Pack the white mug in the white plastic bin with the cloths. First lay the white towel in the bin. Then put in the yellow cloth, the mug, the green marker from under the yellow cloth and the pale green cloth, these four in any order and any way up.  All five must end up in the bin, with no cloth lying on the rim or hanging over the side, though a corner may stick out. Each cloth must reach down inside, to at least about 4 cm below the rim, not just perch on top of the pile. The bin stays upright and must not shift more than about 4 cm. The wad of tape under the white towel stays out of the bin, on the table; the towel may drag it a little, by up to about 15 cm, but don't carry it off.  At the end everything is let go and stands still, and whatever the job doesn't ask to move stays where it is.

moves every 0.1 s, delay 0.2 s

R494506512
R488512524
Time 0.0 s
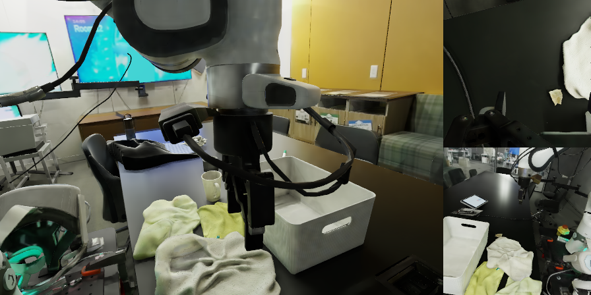C518 R504558322496600493479506598088e398441320

R483517535501500499500
R480520542
R480519541502500498500
R479517541503500498500
R479516541503501498500
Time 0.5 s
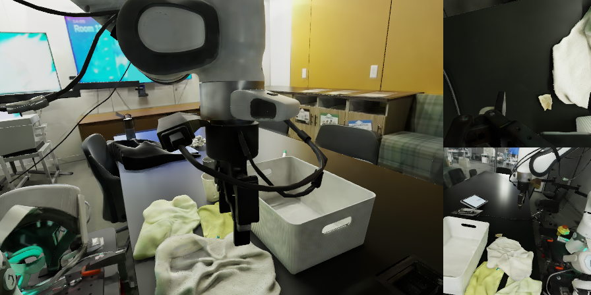C518 R500564331496600492477506597088e398441321

R479515539503501498500
R478515540503501498500
R478516540503501499500
R479516539502502499500
R479517539502502499500
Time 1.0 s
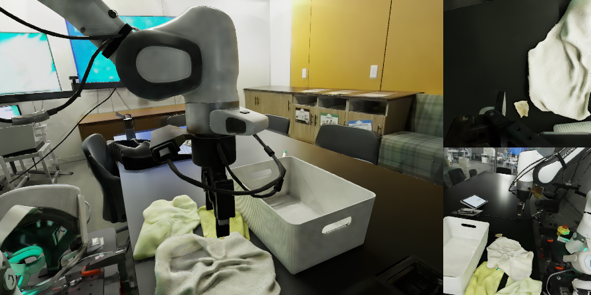C518 R493571346497600494475505597088e398441323

R480519540502502499500
R481520539
R482523539502501499500
R482524539
R482525538
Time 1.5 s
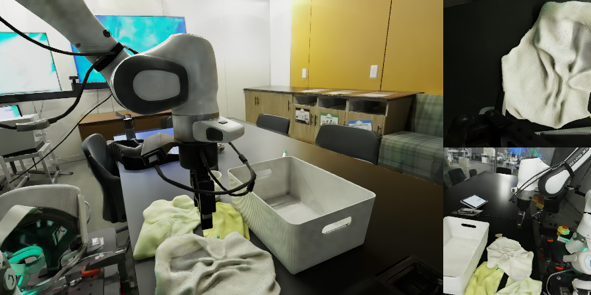C518 R485578361498600495475504597088e399441326

R482526537503502500500
R483528537503502500500
R484528536
R484529535502501500500
R486529533
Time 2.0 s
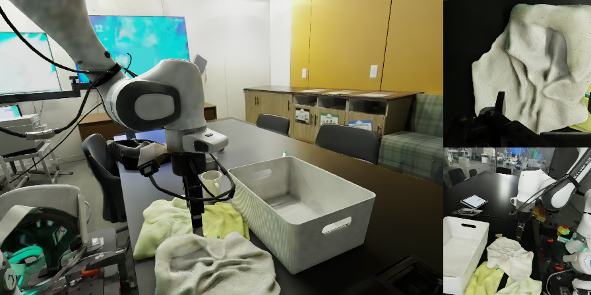C518 R478588376499600497474502597088e406442331

R488527529
R491523524
R496515517
R500512514501501499500
R501510513
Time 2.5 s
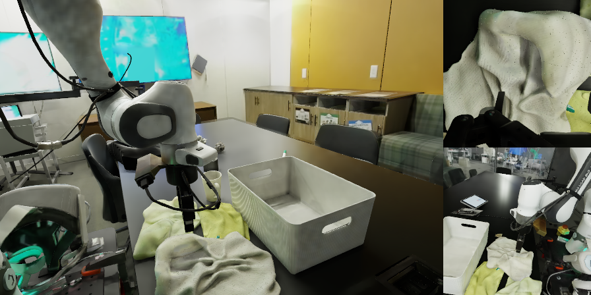C518 R472597385499600499474501597088e413444337

R501510512
R500510511
R500509511
R501508511
R501508511
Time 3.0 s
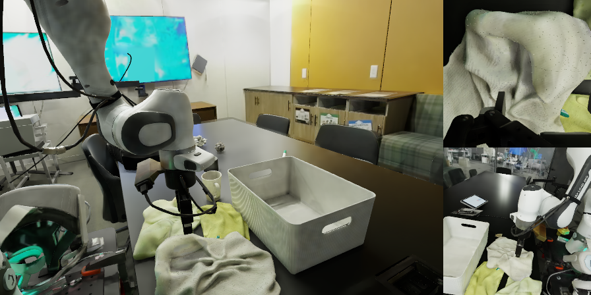C518 R471601388499600500474500597087e416446340

R501508510
R502506508
R503504506
R504502505
R504500504
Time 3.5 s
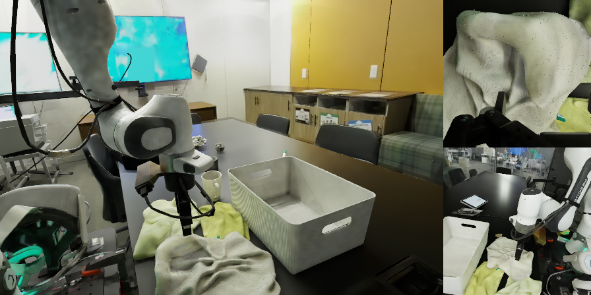C518 R470603390499600500474500597087e419447342

R503500503
R502500502
hold
hold
hold
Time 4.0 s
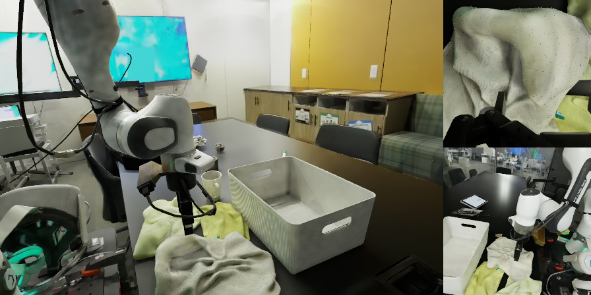C518 R471603391500600500475500597087e420448343

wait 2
R499515499
R498528498
R498537497
R498533497
R500530498
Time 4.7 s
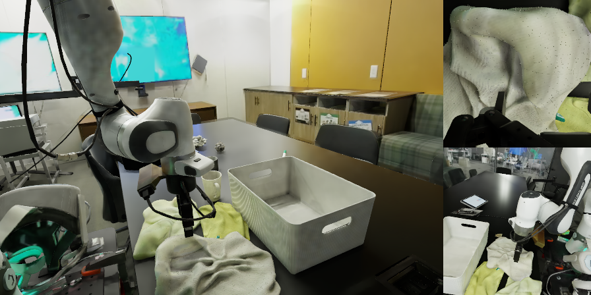C518 R470608391500600500474500597087e423449345

R503525500
R504522501
R504519501
R503517500
R503514500
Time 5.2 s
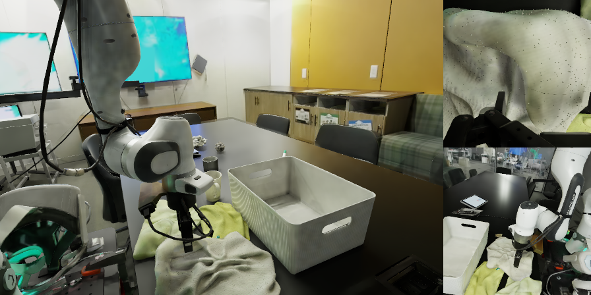C518 R469617391499600500475500597087e430454350

R503512500
R503511499
R504511499
R504509499
R503506499
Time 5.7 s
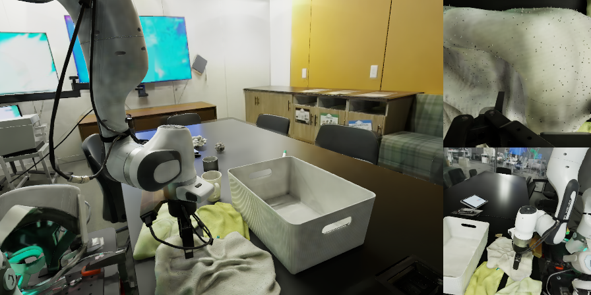C518 R469622391499600500475500597087e434458354

R503503499
R503501499500501499460
R503500499500501499460
R503500498500500499460
R501501497500500500460
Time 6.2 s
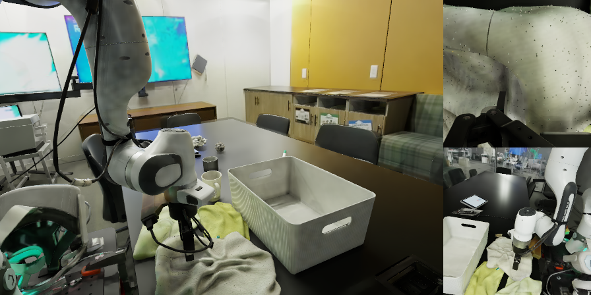C518 R470624391500600500475500597080e435459355

R500501496500500500460
R498502497500500500460
R497503497500500501460
R496504496500500501462
R495504497500500501471
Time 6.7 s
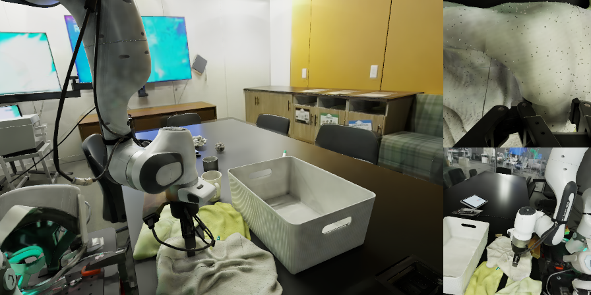C518 R471623392501600500475500597033e435459355

R495504497500500501472
R495504497500500501472
R495504497
R495503497
R496503497
R496503497
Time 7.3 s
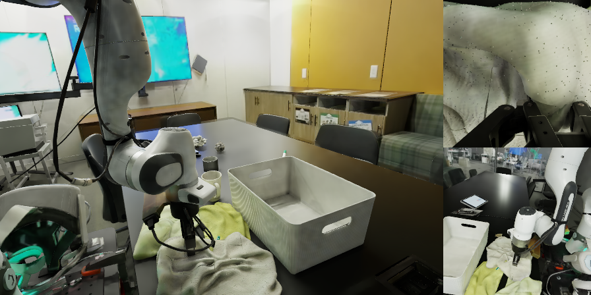C518 R471623392501600501475500597028e435459355

R496503497
R496503497
R496503497
R496503497
R496503497
R496503497
R496503497
R496503497
R496503497
R496503497
R496503497
R496503497
R496503497
R497486497
R497468497
R497445497
R498423497
R501407496499502499490
R500423494
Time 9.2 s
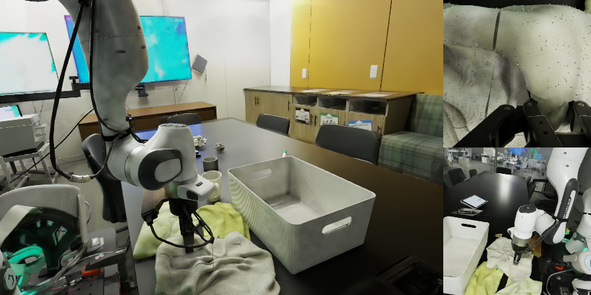C518 R470617392499600501476499597028e430455350

R498421492499503498490
R496421491500509499490
R498414493500514500490
R499407495501518500490
R499426497501514499490
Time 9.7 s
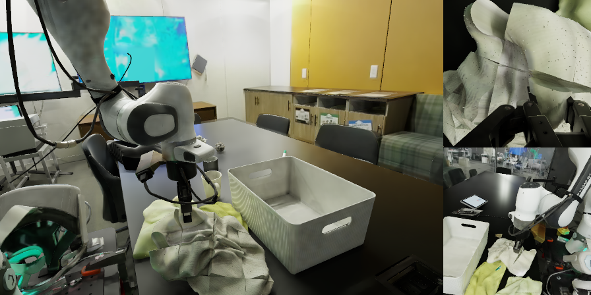C518 R471594392500600499482501598028e413445339

R498425499501516499490
R497424500501518500490
R498416501501521500490
R505410506502523500490
R509409509502524500490
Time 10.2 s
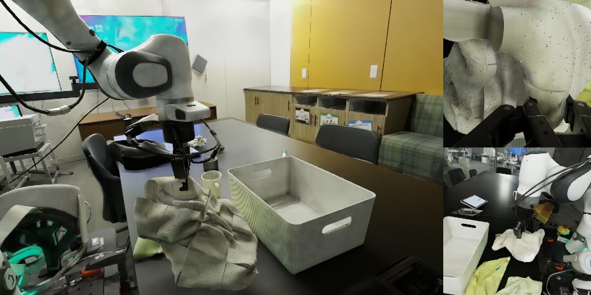C518 R472570391500600498502502600028e395441328

R517426515502523500490
R524443521502521501490
R528459524502520502490
R533474527501518503490
R538484530501516503490
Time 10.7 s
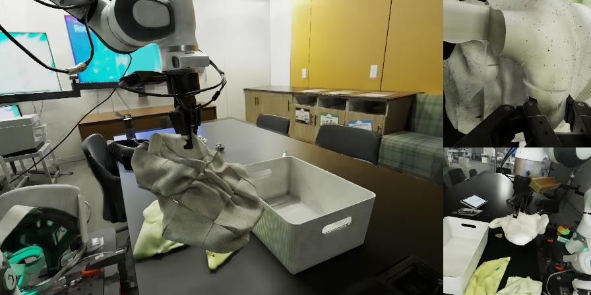C518 R479545395503600499530500595028e388442325

R541489531500515503490
R533491525499511503490
R534490525499511503490
R535489526499511502490
R539487528499512501490
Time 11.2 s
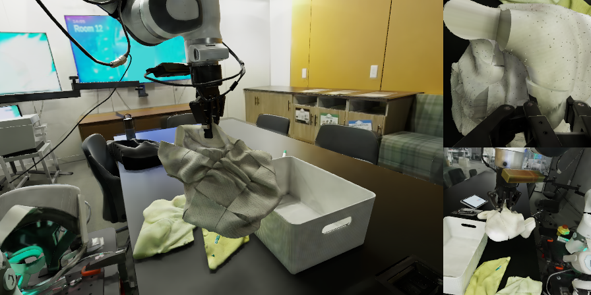C518 R492542403502600500548499588028e400442332

R531487523500510501490
R533487524500510502490
R535487524500511502490
R539486527499512502490
R532486523499510502490
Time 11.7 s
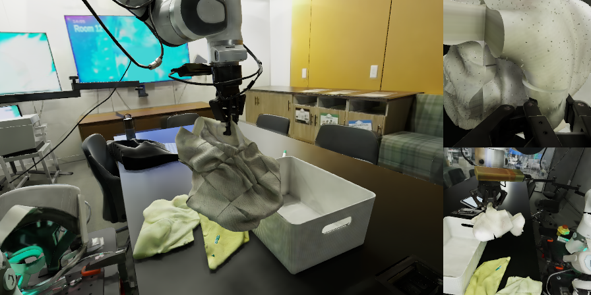C518 R505543411501600500560499580028e414445338

R533487525500510502490
R535487527500511501490
R539486529500512501490
R531486525500509501490
R532486527500510501490
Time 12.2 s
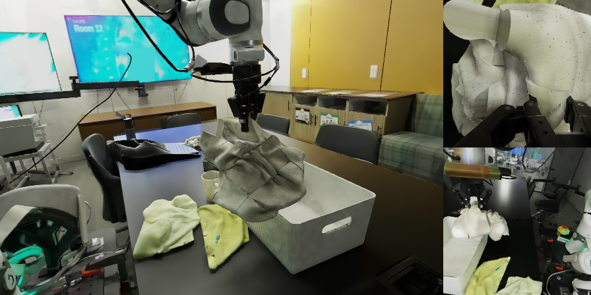C518 R518543418501600500571499571028e426450343

R534486528499511501490
R539484530499512501490
R531485526499509501490
R534487527500510501490
R536489528500512501490
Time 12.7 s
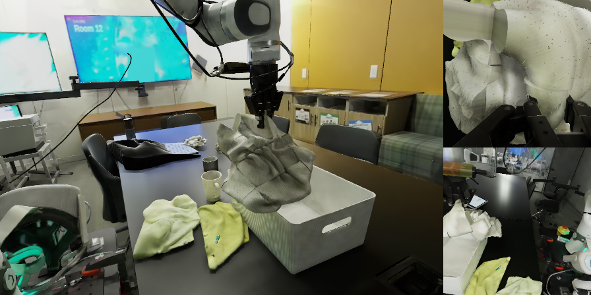C518 R531543425501600500580499560028e438459350

R540489530500514501490
R532489526500511501490
R530499526500509500490
R528508525500508500490
R528514525500508500490
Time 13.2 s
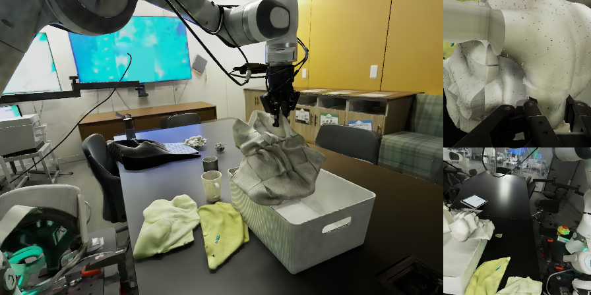C518 R543545432500600499588501548028e449473359

R522522521501506500490
R516528518501503499490
R510530514
R506516511
R504514510
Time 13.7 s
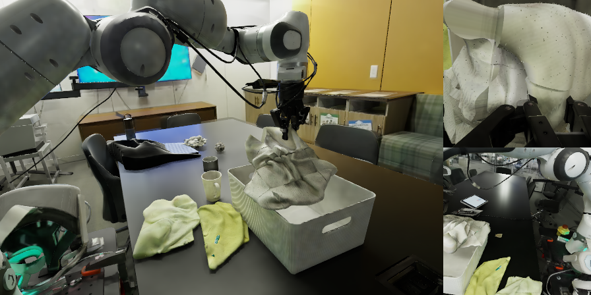C518 R551559437498600498592502540028e457491366

R502516509
R501523507
R499517506
R498520505
R498522505
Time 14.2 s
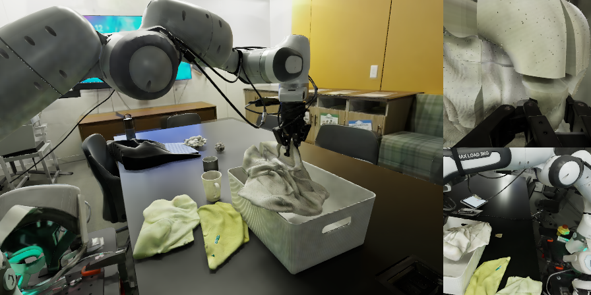C518 R553573439499600499592502540028e459497367

R498527505
R498518504
R499520504
R500522505
R500526506
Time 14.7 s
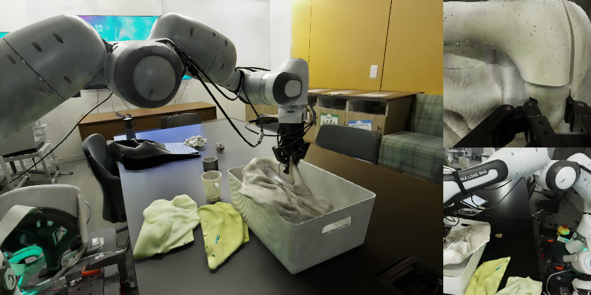C518 R553588439499600499592502540028e460501368

R500519506
R500521507
R501520507
R502520507
R502518507
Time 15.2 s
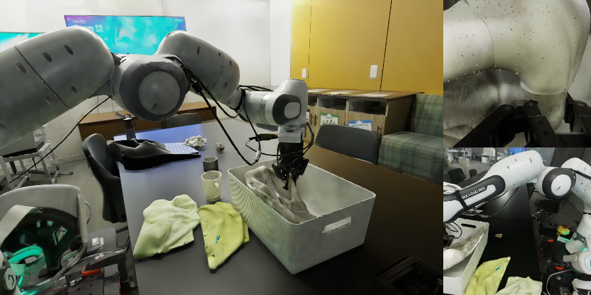C518 R553603438499600499592502540028e461507368

R503506508
R504502509
R505498509
R506497509
R506497509
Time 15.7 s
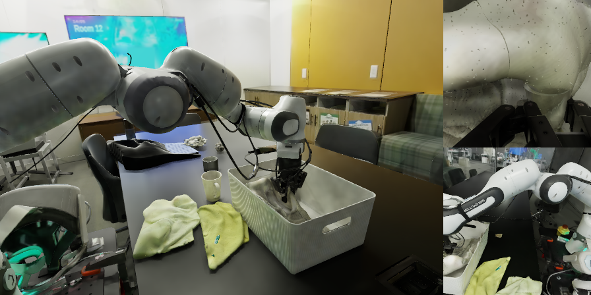C518 R552614438498600498592502540028e462512369

R506497508
R507496508
R507496507
R507496506
R507496506
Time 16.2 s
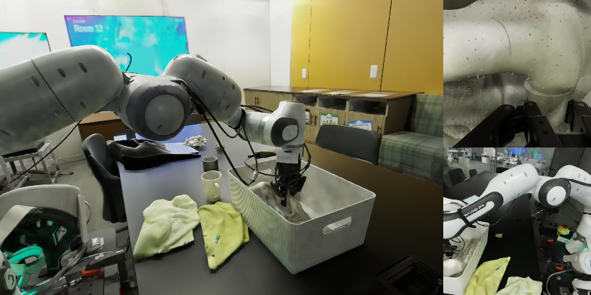C518 R552618439498600499592502540028e462516370

R507494505501500498540
R506492505501500498540
R506491504501500499540
R505490505501500499534
R505488507501499499526
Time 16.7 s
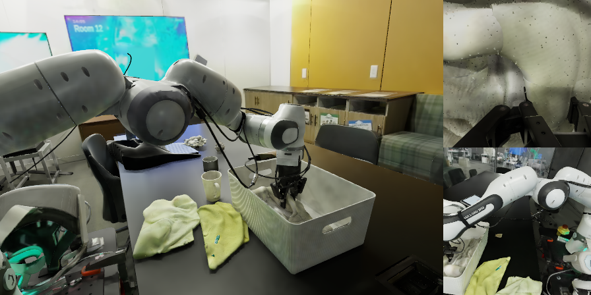C518 R552620439499600499592502540040e462518370

R504485509502499499517
R503486508502499499508
R500490506
R498494502
R497497500
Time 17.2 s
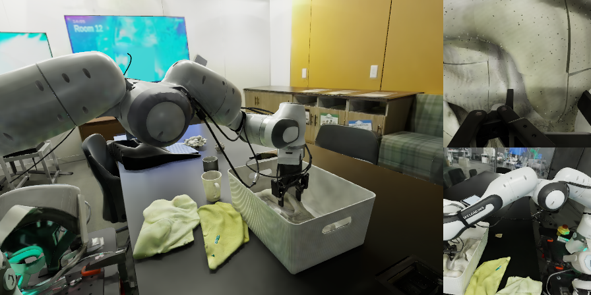C518 R554618440501600500592499540070e462519370

R497498498
R498498498
R498498498
R497498498
R498498498
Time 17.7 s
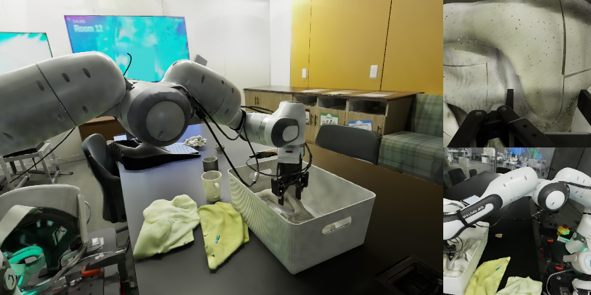C518 R554618441501600500591499540070e462518370

R498499498
R498500498
R498501499
R498501499
hold
